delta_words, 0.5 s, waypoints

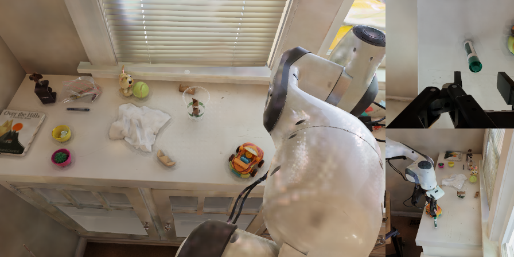R 320 623 434, 0 100 10, -100 0 -5, 47. Camera 775, 0 82 57, 100 0 0

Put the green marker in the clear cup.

R right 2 down 44 near 4 tipaway 0 open 1
